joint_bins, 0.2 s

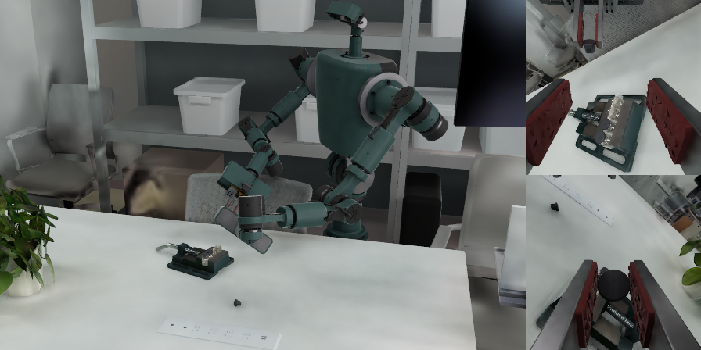R joints 146 -103 -4 70 -6 -41 -145, 470 161 160, 64 67 -38, 73 -36 59, 17. L joints -131 -84 82 -57 -70 112 128, 488 285 165, -17 -92 -35, -73 36 -58, 44. Camera 947 1738 870, -32 -88 -34, -94 34 0

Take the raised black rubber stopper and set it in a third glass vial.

128 128 128 128 128 128 128 0 128 129 128 129 128 128 129 130
